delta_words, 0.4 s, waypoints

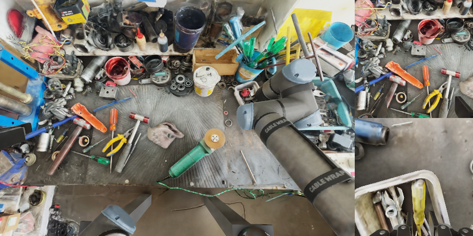R 331 736 277, -4 100 5, -100 -3 -7, 25. L -371 367 88, 2 87 49, 100 -1 -2, 88. Camera 795, -1 96 28, 100 1 0

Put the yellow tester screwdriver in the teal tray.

R right 1 down 22 away 1 tipnear 1 open 1
